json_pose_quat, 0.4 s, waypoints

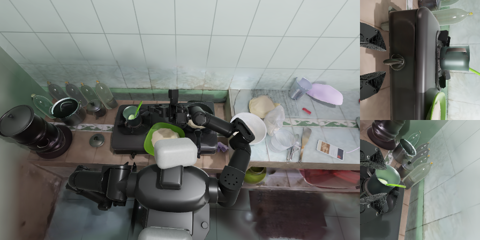R 473 165 431, 50 70 -51, 51 -71 -49, 44. L 210 320 106, 96 0 -27, 0 -100 0, 38. Camera -128 -41 1395, 47 3 -88, 6 -100 0
{"right": {"position": [0.473, 0.165, 0.431], "rotation": [0.349, -0.855, -0.151, -0.353], "gripper": 0.044}, "left": {"position": [0.210, 0.320, 0.106], "rotation": [0.001, 0.796, 0.001, 0.606], "gripper": 0.038}}

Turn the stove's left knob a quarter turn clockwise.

{"right": {"gripper": 0.045}, "left": {"position": [0.251, 0.319, 0.096], "rotation": [0.002, 0.793, 0.001, 0.609]}}
